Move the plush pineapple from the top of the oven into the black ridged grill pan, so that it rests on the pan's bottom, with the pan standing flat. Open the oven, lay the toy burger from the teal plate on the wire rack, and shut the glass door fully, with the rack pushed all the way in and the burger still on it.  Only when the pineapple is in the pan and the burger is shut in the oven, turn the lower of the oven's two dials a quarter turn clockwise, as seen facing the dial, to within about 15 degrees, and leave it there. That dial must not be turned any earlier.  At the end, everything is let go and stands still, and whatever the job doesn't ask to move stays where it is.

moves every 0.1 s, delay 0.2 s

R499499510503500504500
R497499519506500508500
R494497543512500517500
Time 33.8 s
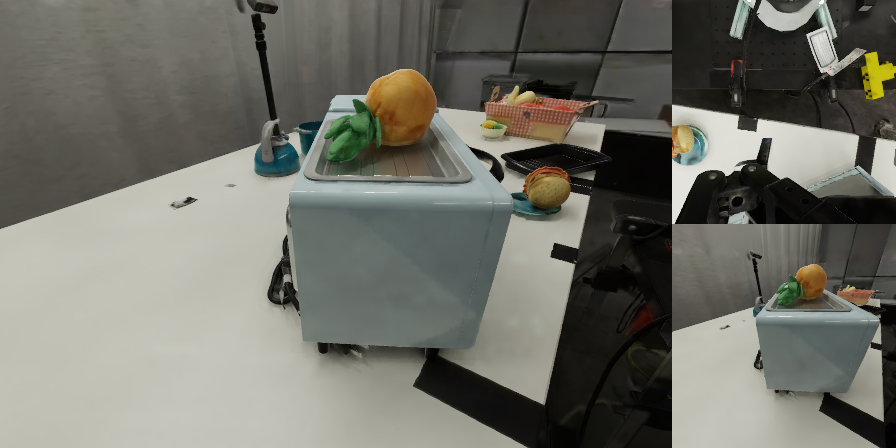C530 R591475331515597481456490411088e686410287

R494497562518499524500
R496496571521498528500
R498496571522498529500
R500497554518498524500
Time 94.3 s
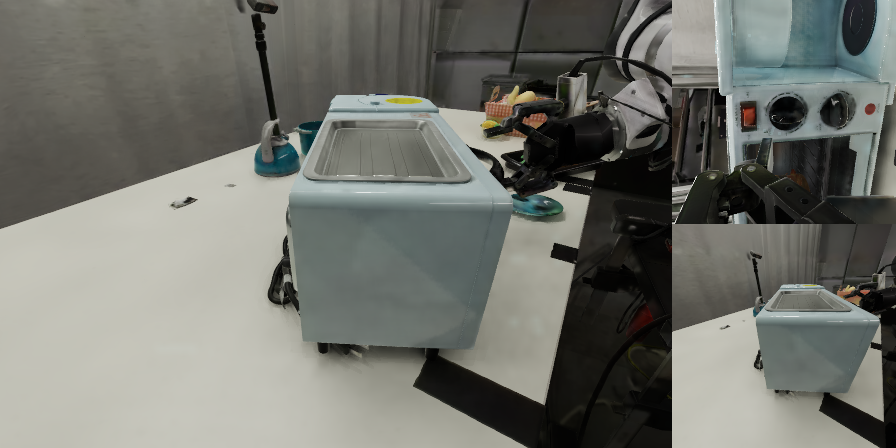C530 R558548378403524507524597501088e631413356

hold
hold
hold
hold
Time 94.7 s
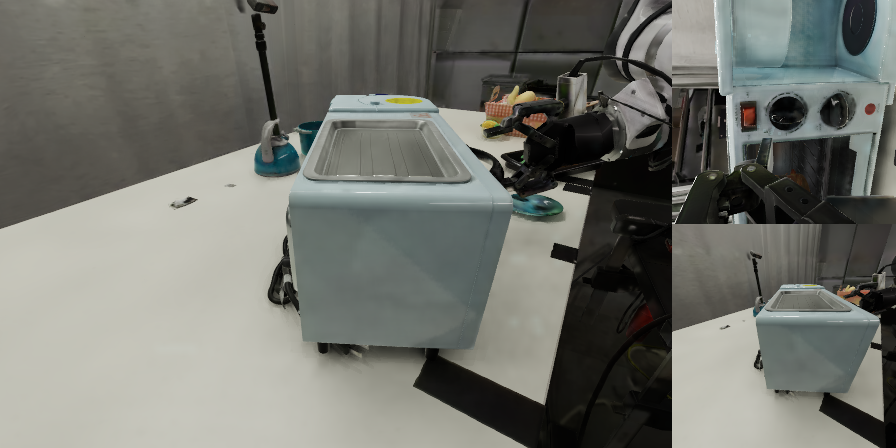C530 R558548378403524507524597501088e631413356

done
